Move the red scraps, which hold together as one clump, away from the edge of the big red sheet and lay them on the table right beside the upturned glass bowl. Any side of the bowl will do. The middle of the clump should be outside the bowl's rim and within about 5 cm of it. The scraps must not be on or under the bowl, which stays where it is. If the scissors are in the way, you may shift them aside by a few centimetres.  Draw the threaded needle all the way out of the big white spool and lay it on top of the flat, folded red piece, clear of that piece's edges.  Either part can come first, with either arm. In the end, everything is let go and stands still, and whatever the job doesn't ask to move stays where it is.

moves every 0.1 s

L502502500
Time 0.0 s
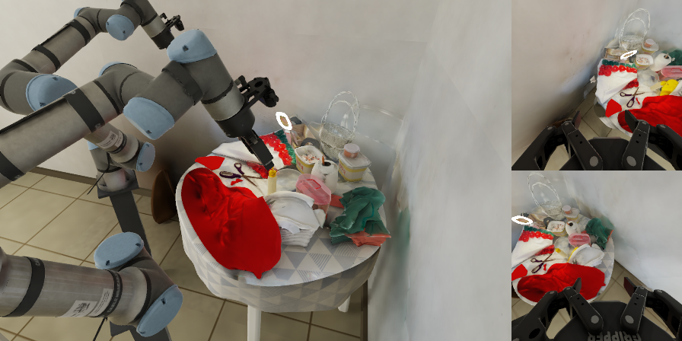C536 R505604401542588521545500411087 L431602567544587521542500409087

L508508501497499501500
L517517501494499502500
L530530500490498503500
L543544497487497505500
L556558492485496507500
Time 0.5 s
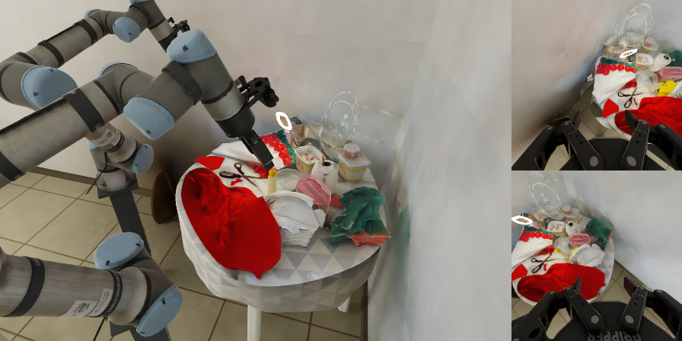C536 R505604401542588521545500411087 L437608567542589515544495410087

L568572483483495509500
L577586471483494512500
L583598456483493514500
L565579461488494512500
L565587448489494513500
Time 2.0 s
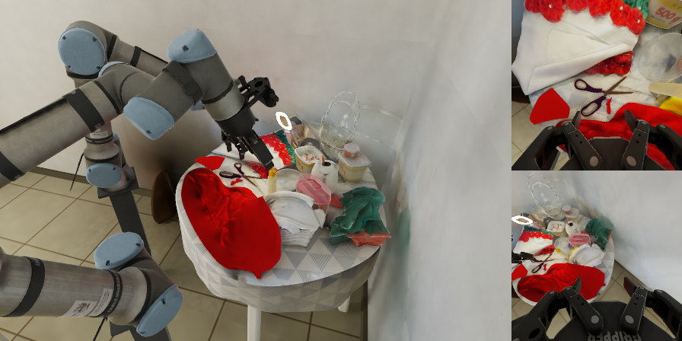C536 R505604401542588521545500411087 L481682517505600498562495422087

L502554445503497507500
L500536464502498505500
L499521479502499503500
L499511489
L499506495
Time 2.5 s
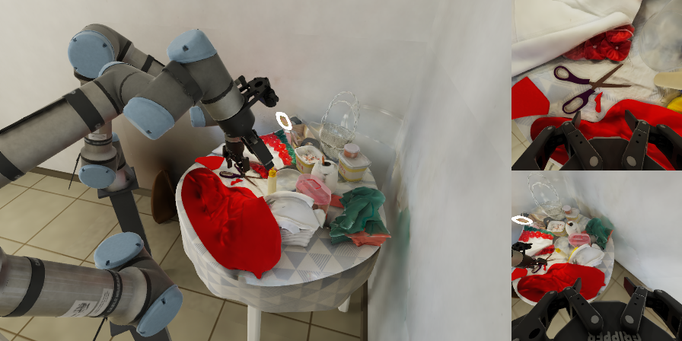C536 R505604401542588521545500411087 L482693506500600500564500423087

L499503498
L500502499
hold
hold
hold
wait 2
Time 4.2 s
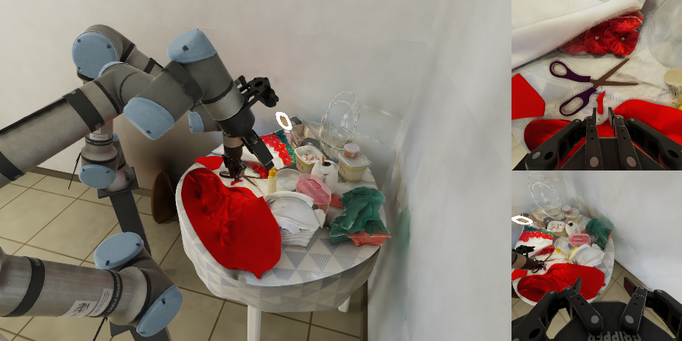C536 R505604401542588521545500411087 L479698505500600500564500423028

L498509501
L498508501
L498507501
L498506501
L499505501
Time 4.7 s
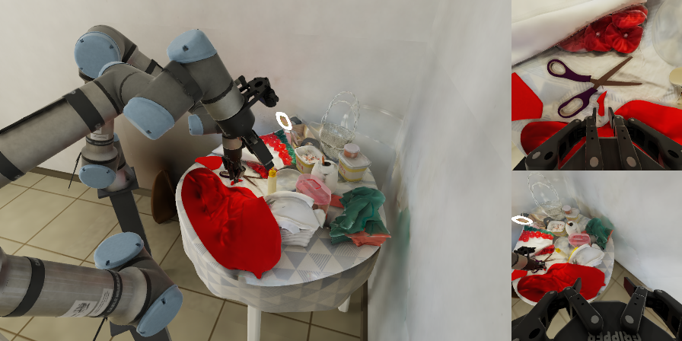C536 R505604401542588521545500411087 L479701506500600500564500423028

L499505501
L499505501
L500505501
L500504501
L500504501
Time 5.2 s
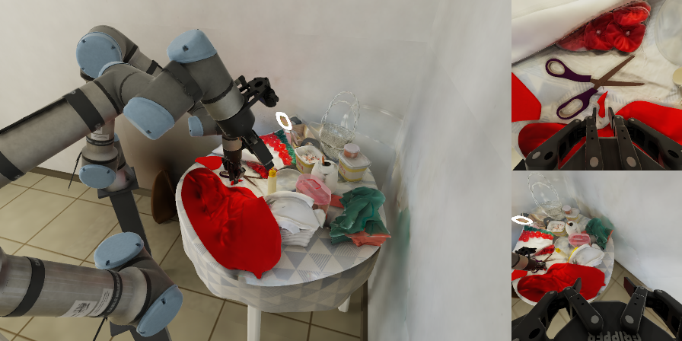C536 R505604401542588521545500411087 L479702506500600500564500423028

L500504500
L500504500
L500504500
L500504500
L500504500
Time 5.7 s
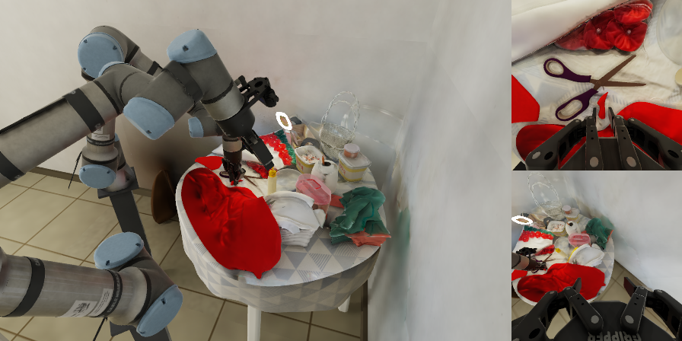C536 R505604401542588521545500411087 L479703506500600500564500423028

L500504500
L500503500
L500502500
L500502500
L500501500
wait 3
L499501500
L499502500
L499502500
L499502500
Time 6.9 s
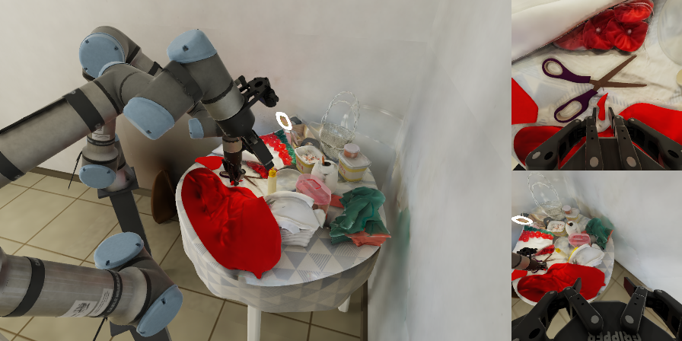C536 R505604401542588521545500411087 L479704506500600500564500423028

L499502500
L498502500
L498502500
L498502500
L498502500
L500500500
hold
L499495500
L498490500
L498489500
L499490500
L500492501
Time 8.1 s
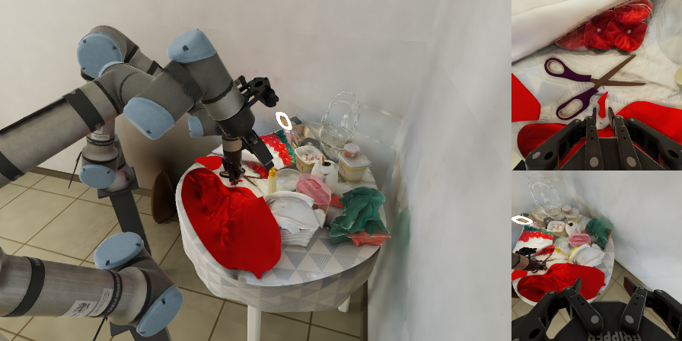C536 R505604401542588521545500411087 L478703506499600500564500423028

L500496501
L501498501
L501498501
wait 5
L500500500
L500501500
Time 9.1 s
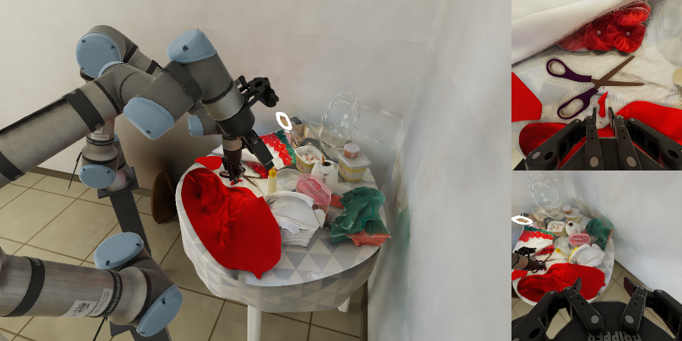C536 R505604401542588521545500411087 L479702506500600500564500423028

L500503500
L500504500
L500504500
L499504499
L499504499
L499503499
L499503499
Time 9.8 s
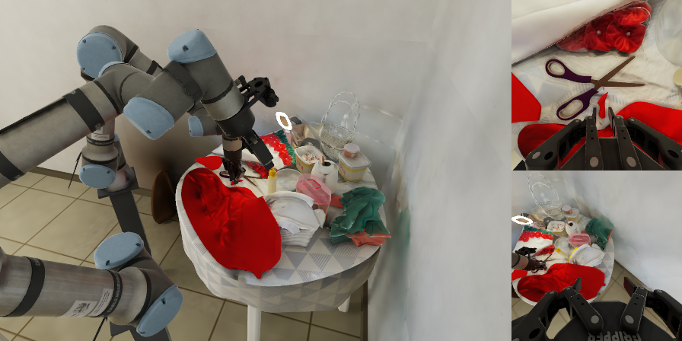C536 R505604401542588521545500411087 L479703506500600500564500423028

L499502499
hold
hold
hold
hold
L500499501500500499472
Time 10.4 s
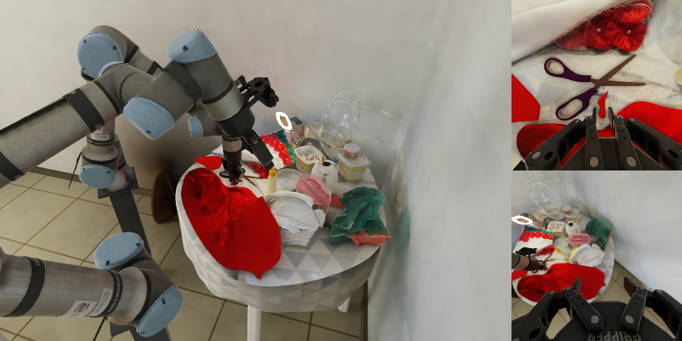C536 R505604401542588521545500411087 L478703506500600500564500423028

L500499501500500499472
L500499501500500499472
hold
L501499501500500500483
L500500500500500500493
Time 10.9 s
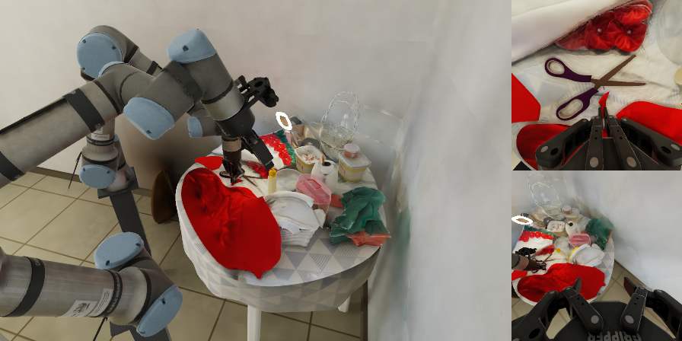C536 R505604401542588521545500411087 L478703506500600500564500423007

L500500500500500500493
L500500500500500500493
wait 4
L500491500
L500482500
L500474500
L501469500
L501475500
L501483500
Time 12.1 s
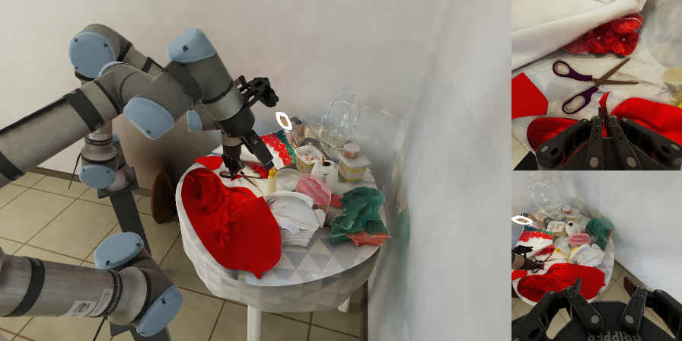C536 R505604401542588521545500411087 L478696506500600500564500423007

L500490500
L500495500
L500498500
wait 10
L500503500
L500506500
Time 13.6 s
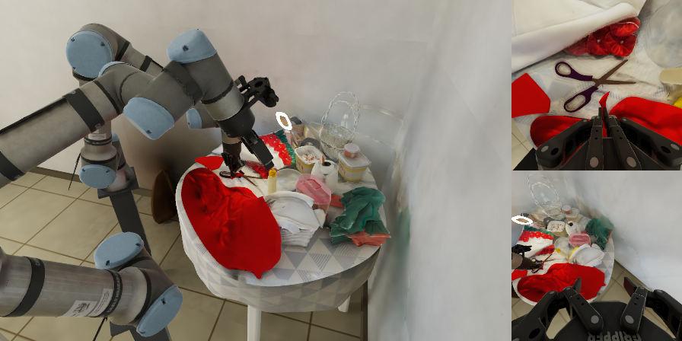C536 R505604401542588521545500411087 L479694506500600500564500423006

L500509500
L499511500
L499511500
L499511500
L499510500
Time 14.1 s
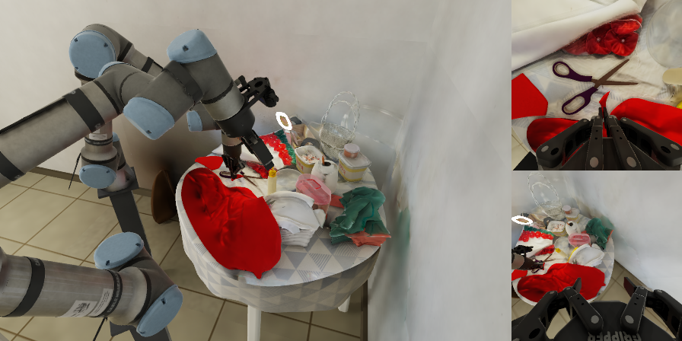C536 R505604401542588521545500411087 L479697506501600500564499423006

L499508500
L498508500
L498507500
L498507500
L499507500
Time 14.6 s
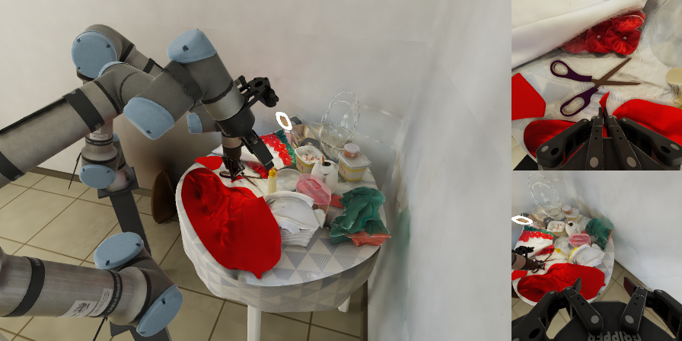C536 R505604401542588521545500411087 L479699506501600500564499423006

L499506500
L499506500
L499505500
L499505500
L499505500
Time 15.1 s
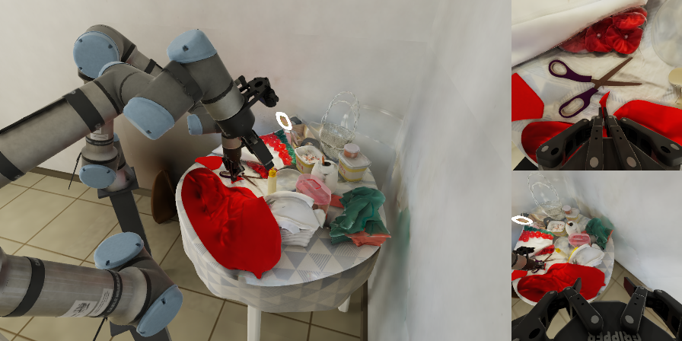C536 R505604401542588521545500411087 L479700506501600500564499423006

L499506500
L499506500
L499506500
L499506500
L499505500
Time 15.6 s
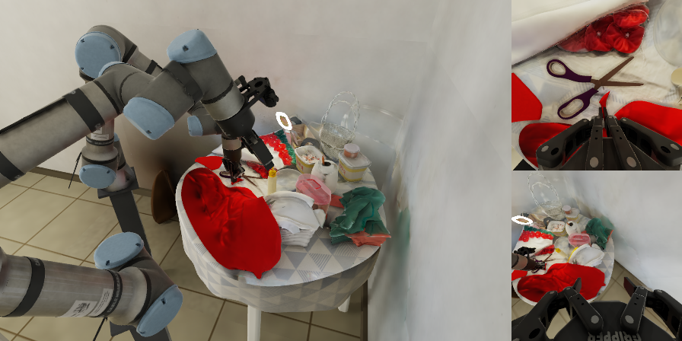C536 R505604401542588521545500411087 L479702506501600500564499423006

L499504500500500500523
L499503500500500500524
L499502500500500500523
L499502500500500501524
L499501501500500501515
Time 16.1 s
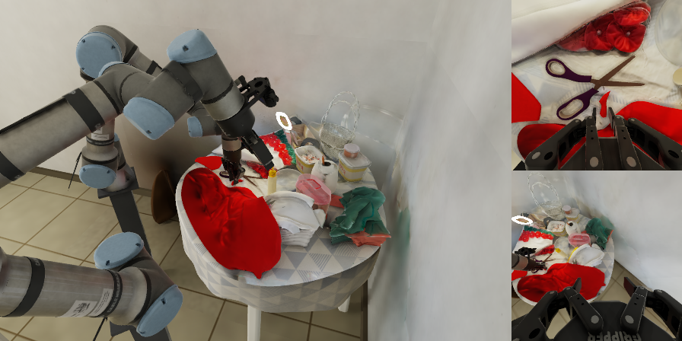C536 R505604401542588521545500411087 L478703506501600500564499423029

hold
hold
hold
hold
hold
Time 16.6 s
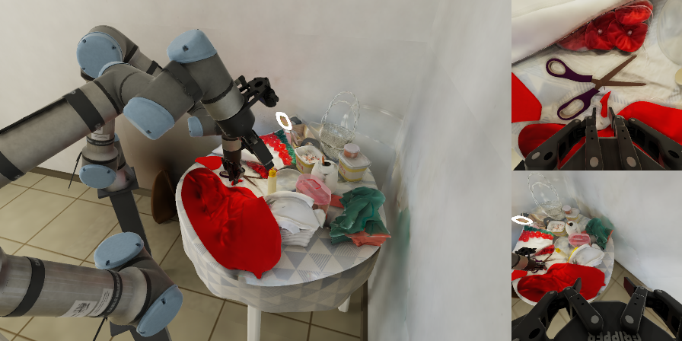C536 R505604401542588521545500411087 L478703506500600500564500423029

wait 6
L500501499
L501502498
L501503498
L501503497
L500504497
L500504497
L500503498
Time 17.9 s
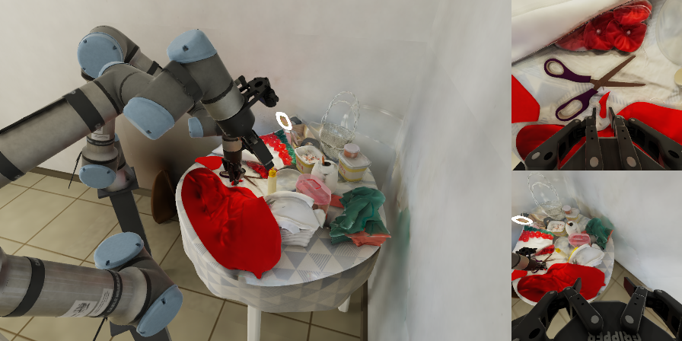C536 R505604401542588521545500411087 L479703506500600500564500423029

L500503499
L500502499
hold
hold
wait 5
L500501500
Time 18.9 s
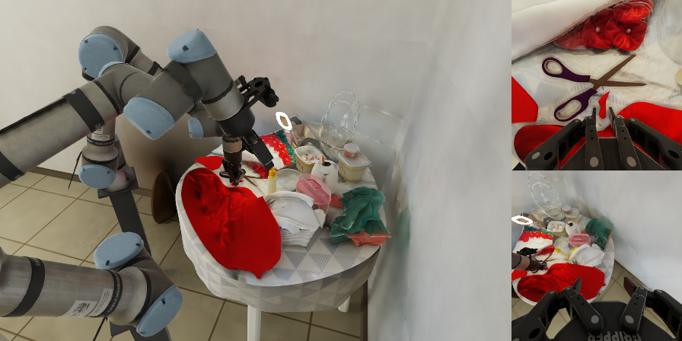C536 R505604401542588521545500411087 L479704505500600500564500423029

L500501500500500500471
L500501500500500500471
L500501500500500499471
hold
L500500500500500500482
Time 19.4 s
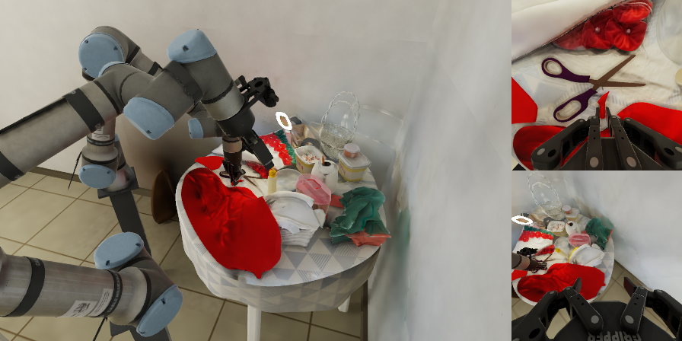C536 R505604401542588521545500411087 L479704505500600500564500423016

L499500500500500500484
L499500500500500500484
L499500500500500500484
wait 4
L499491500
L499481500
L499474500
L501468501
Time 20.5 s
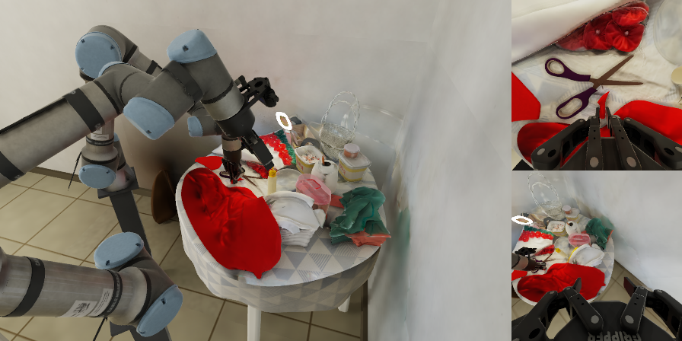C536 R505604401542588521545500411087 L479701505500600500564500423016

L501474501
L501482501
L500489501
L500494501
L500496500
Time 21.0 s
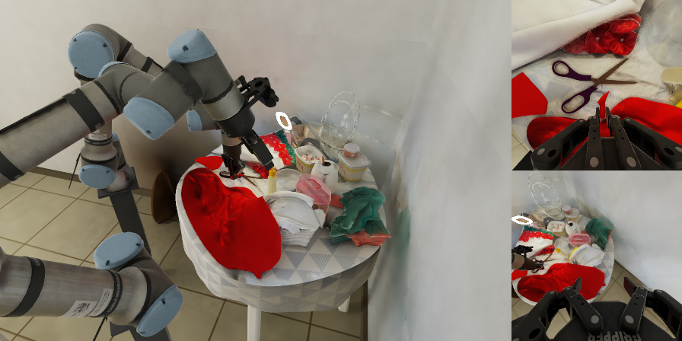C536 R505604401542588521545500411087 L479696505500600500564500423016

L500497500
L500498500
hold
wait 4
L503500500500504500490
L505500500499508500490
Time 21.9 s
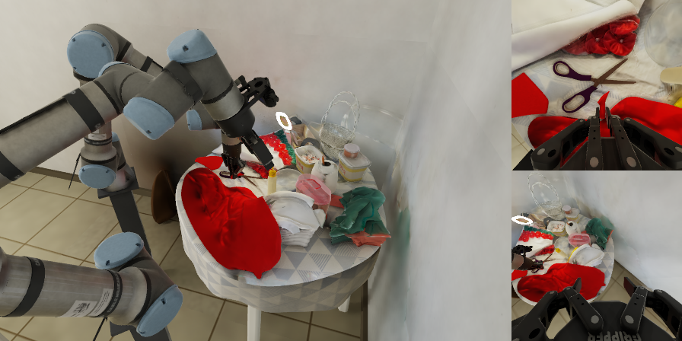C536 R505604401542588521545500411087 L479695505501600500563500423016

L509499500498516500490
L512500499497522500490
L514499499497526500490
L515499499497529500490
L516499499497530500490
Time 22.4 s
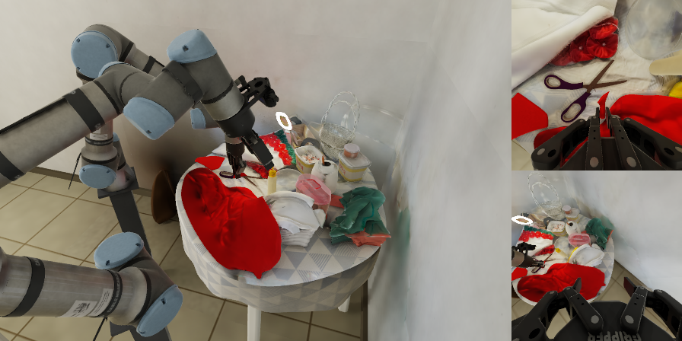C536 R505604401542588521545500411087 L482695505501600497545497411016

L516499499497531500490
L516499499496532500490
L516499499496532500490
L516499499496532501490
L516499500496532500490
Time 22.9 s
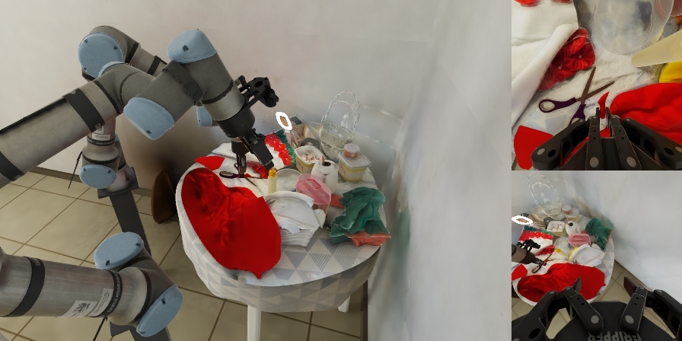C536 R505604401542588521545500411087 L487694505499600494514494401016

L516499500497531500490
L516499500497531500490
L517499499497531500490
L517499499497531500490
L517499499496532500490
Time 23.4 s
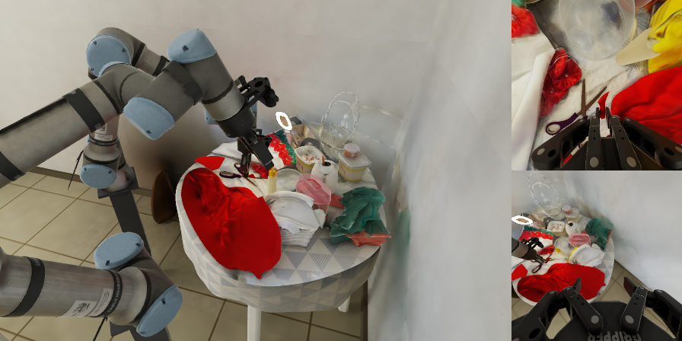C536 R505604401542588521545500411087 L492693505497600491481491402016

L516499499496532500490
L516499498496532500490
L516499499496532500490
L518500499497527500490
L520501498498523501490
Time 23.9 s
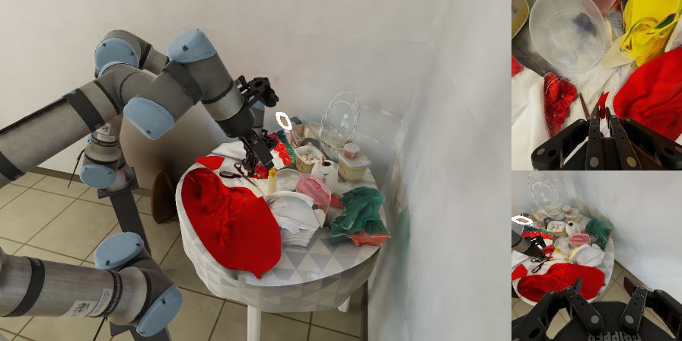C536 R505604401542588521545500411087 L497693505494599489451487414016

L522501498498519501490
L523502498498516501490
L518502499499511500490
L516505498499507500490
L515508498499504500490
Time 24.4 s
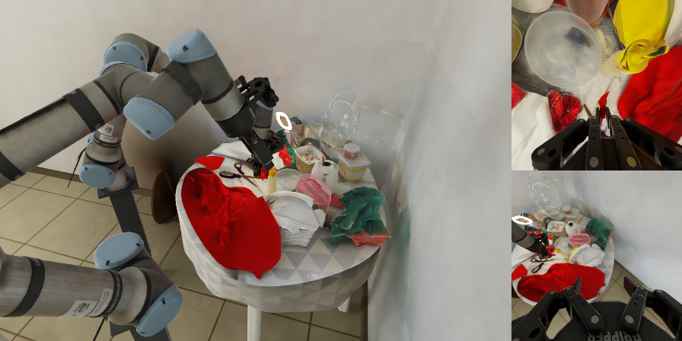C536 R505604401542588521545500411087 L504693504492599489439486422016

L514510498
L513511498
L512511498
L511510498
L511510498
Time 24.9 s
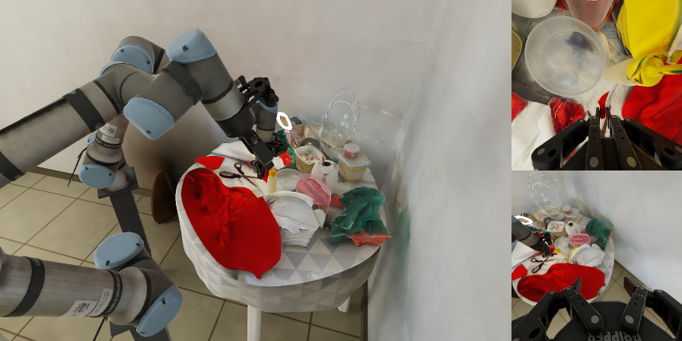C536 R505604401542588521545500411087 L507695504492599488438485423016

L510509498
L509508498
L508508498
L507507498
L505507498
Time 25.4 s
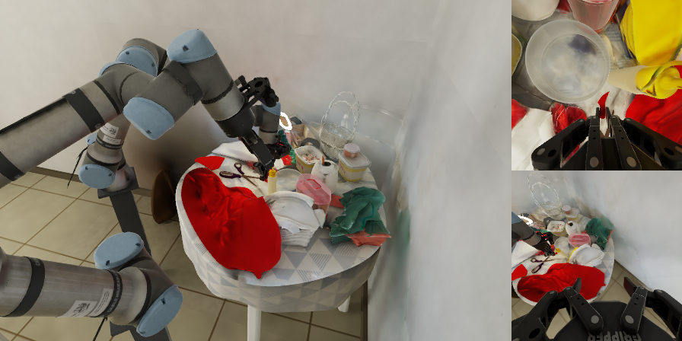C536 R505604401542588521545500411087 L510697503492599488438485423016

L503507498
L501507499
L500507499
L500507499
L499507499
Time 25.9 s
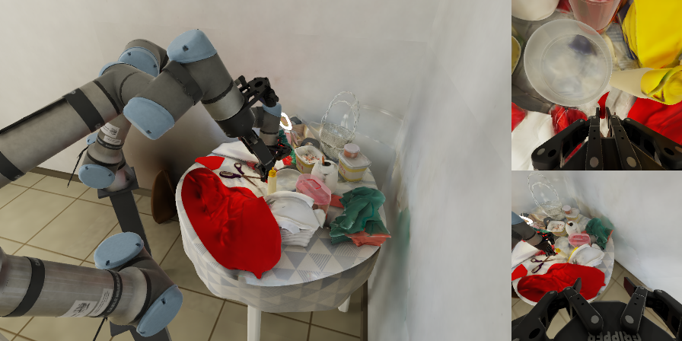C536 R505604401542588521545500411087 L511699503492599488438486423016

L499507498
L499507498
L499507498
L499507498
L499507499
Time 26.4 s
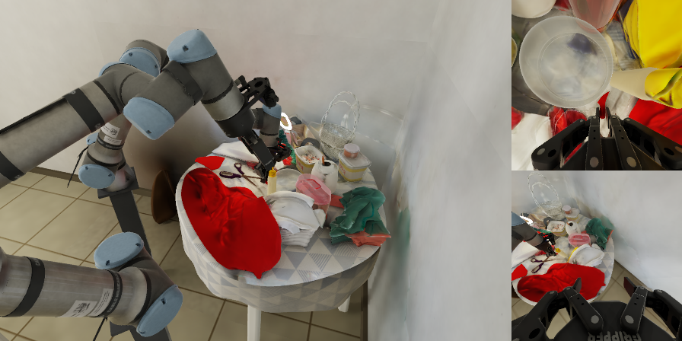C536 R505604401542588521545500411087 L511700503492599488438486423016

L499506499
L499506499
L498506499
L498506499
L499505499
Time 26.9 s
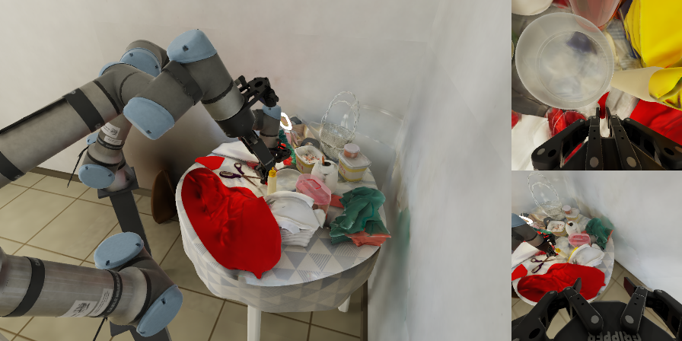C536 R505604401542588521545500411087 L510701503492599488438486423016

L499505499
L499504499
L499503499
L499503499
L499502499
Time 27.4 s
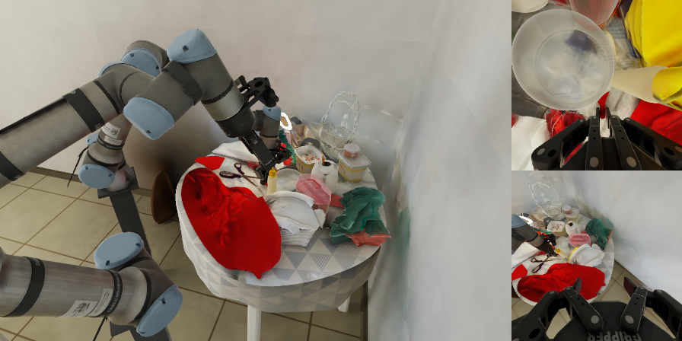C536 R505604401542588521545500411087 L510702503492599488438485423016

hold
hold
hold
L500499500500500500514
L500499500500500500509
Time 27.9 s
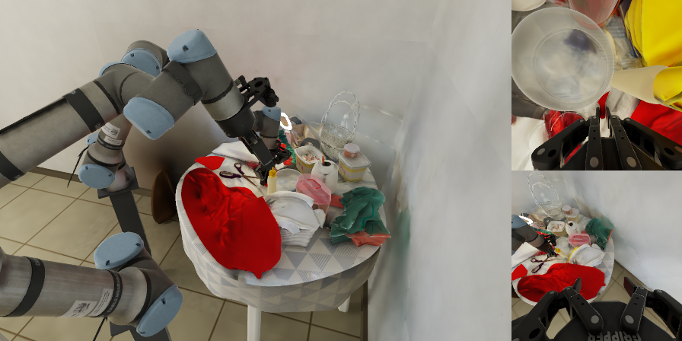C536 R505604401542588521545500411087 L510703503491599488438485423016

L500499500500500500509
L500498500500500500509
L501489501500500500506
L502480502
L504459504
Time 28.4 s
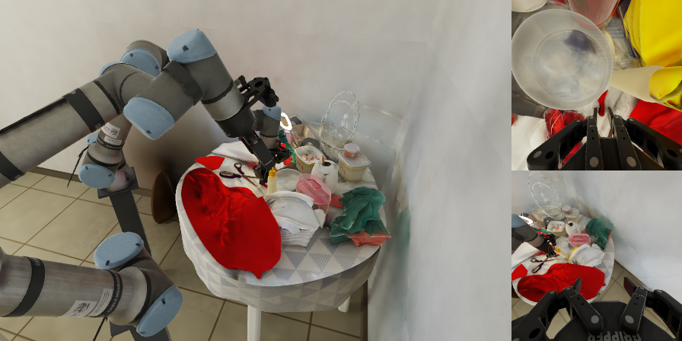C536 R505604401542588521545500411087 L510701503491599488438485423025

L506442506
L506430507
L505423507
L504431505
L502441503
